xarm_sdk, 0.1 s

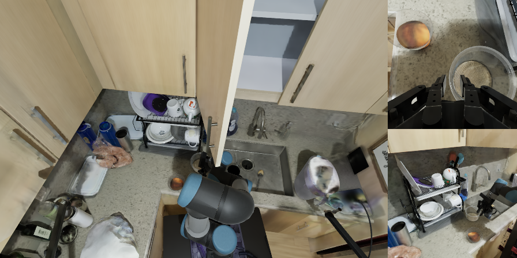R 419 125 101, 17 45 -88, 98 -17 10, 25. Camera -156 133 1300, 60 4 -80, 6 -100 0
arm.set_servo_cartesian([418.5, 124.5, 100.6, 173.3, -28.0, 83.3])
arm.set_gripper_position(252)

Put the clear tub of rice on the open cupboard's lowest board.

arm.set_servo_cartesian([420.4, 135.6, 78.4, 173.6, -28.0, 83.2])
arm.set_gripper_position(250)
